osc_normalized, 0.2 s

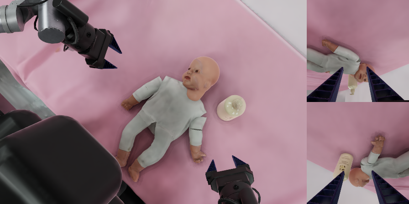R 335 -266 156, 38 31 -87, -81 56 -16, 60. L 340 208 154, 24 -41 -88, 89 45 3, 52. Camera 187 -105 1136, 13 13 -98, 69 -73 0

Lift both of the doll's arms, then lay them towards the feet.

[-0.002, 0.006, -0.003, 0.000, 0.000, 0.000, -0.16, 0.002, -0.005, 0.001, 0.000, 0.000, 0.000, 0.00]
